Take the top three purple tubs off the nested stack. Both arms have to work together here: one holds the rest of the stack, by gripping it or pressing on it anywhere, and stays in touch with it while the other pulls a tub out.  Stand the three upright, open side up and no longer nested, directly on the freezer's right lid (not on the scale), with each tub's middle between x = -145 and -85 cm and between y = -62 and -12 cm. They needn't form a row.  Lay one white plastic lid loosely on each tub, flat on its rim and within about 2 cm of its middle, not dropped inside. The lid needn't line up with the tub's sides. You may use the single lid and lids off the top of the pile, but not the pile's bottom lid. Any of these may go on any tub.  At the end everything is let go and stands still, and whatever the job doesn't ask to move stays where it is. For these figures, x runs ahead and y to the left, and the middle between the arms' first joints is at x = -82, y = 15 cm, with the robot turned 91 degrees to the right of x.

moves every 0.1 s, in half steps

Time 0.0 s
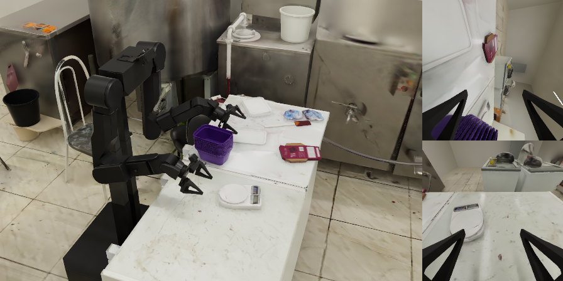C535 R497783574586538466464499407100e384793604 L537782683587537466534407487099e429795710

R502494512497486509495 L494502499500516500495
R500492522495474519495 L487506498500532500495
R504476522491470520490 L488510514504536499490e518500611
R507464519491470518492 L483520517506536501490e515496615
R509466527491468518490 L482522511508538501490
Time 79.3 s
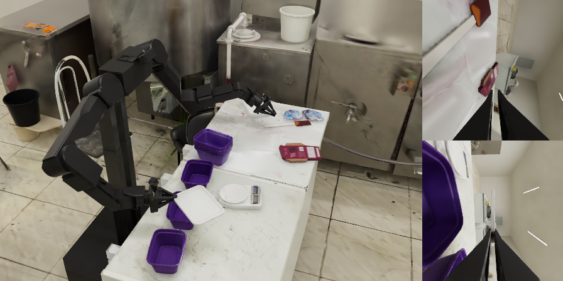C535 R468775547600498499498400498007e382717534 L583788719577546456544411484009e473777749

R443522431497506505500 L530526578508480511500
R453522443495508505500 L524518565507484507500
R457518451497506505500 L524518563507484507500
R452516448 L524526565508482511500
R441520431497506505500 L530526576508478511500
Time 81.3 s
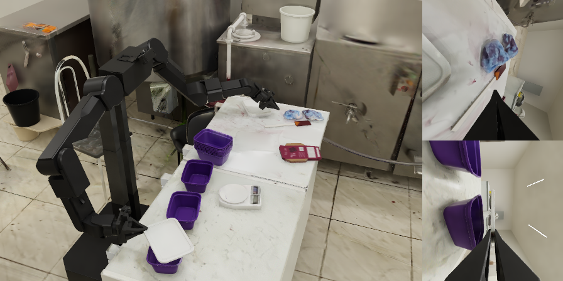C535 R444787518600501492501400500007e378721535 L593799751579559484558419489000e480769754

R498508498 L489506520
R497502496 L491504516
R497502496 L491504516e494506499
R497502496 L491504516
R497502496 L492506512
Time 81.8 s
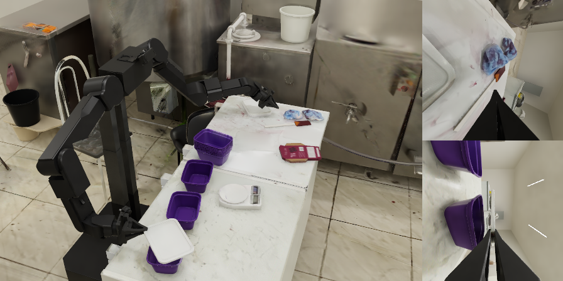C535 R444787518600501492501400500007e378721535 L592798753580558485558419490000e479769755

R498502498 L494508501
L494510501
L498504498
L498502500
hold
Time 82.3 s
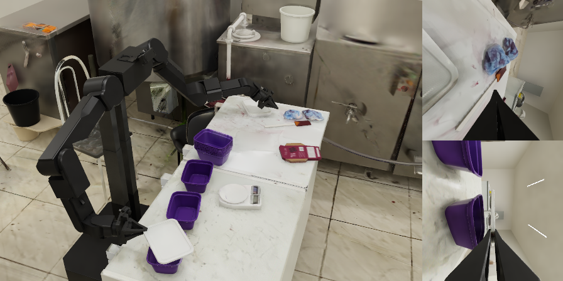C535 R443787518600501492501400500007e378722535 L592799753579559485558419489000e479770755

hold
hold
R499524494 L493518507
R500546488 L484536513
R501552494 L477554518
R499538496 L475564517499498506500
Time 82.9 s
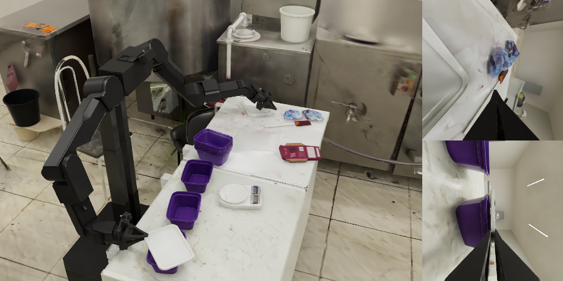C535 R444795517600500492500400499007e380729536 L590803756581557486556418488000e476771756

R497516494 L480554512497498507500
R499504492 L485542507497498505500
R500500498500500500514 L492526501
R500500500500500500512 L495518497
R500502502500500500509 L497514494
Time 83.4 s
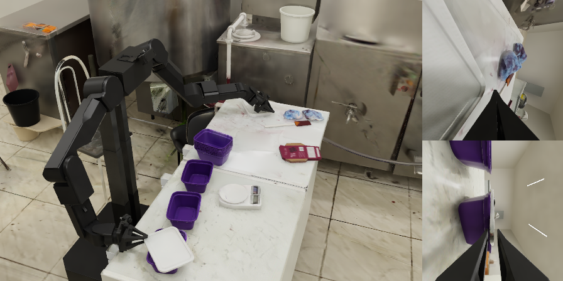C535 R443795516600500491500400500017e380730537 L588808758580558486557419488000e474772756

L497514494
L497514494
L497514494
L489510504
L482506511
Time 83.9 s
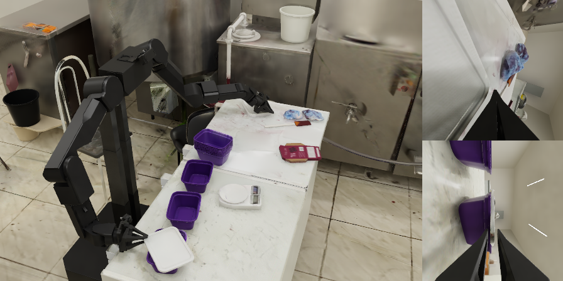C535 R444796516600500491500400500017e380730537 L587810759579559486558419489000e474772757

R474498503 L475502521
R450494505e468492504 L478494526
R443470502e461464497 L480492526
R458438502 L480496526
R469416495 L481496528
